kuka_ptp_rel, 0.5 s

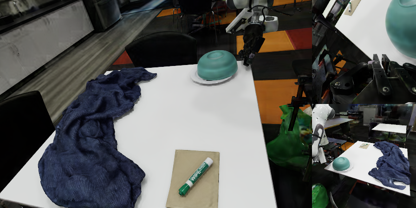R joints -18 60 -44 -104 67 73 53, 354 -255 48, 19 88 -44, 54 -46 -70, 14. Camera 433 530 465, 34 -74 -59, -94 -26 -22

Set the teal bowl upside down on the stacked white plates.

PTP_REL {A1 0.73, A2 -3.52, A3 -2.79, A4 -3.78, A5 -3.32, A6 -1.07, A7 -1.49}
GRIP(77.2)
